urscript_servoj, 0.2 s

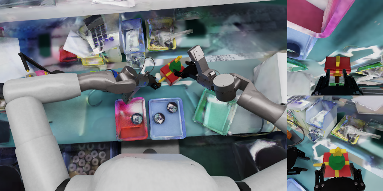R joints 81 68 -105 -116 84 21 -16, 475 -154 154, 62 45 -65, 58 -81 0, 70. L joints -88 29 111 -99 77 -31 -16, 426 -37 88, 29 -48 -83, 80 60 -7, 35. Camera 138 3 855, 27 4 -96, 1 -100 -4
servoj([1.4216, 1.1928, -1.8250, -2.0307, 1.4597, 0.3583, -0.2729]) # right
rq_move(2) # right
servoj([-1.5286, 0.5058, 1.9413, -1.7221, 1.3526, -0.5475, -0.2836]) # left
rq_move(127) # left

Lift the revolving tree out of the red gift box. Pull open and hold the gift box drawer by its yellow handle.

servoj([-1.5319, 0.4819, 1.9404, -1.7028, 1.3451, -0.5600, -0.2954]) # left
rq_move(129) # left
